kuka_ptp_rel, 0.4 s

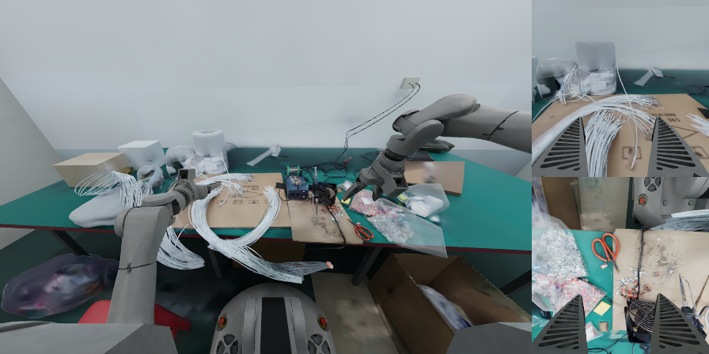R joints 21 -78 -84 -98 -32 67 61, 392 -376 165, 31 0 -95, -1 100 0, 119. L joints 72 6 -13 -135 -4 64 -10, 499 318 180, 94 1 -35, 1 -100 0, 118. Base. Camera -118 23 573, 86 1 -50, 0 -100 -1

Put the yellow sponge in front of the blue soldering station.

R: GRIP(119.2)
SET_base({forward 18.6, left 8.7, turn_left 0.00})
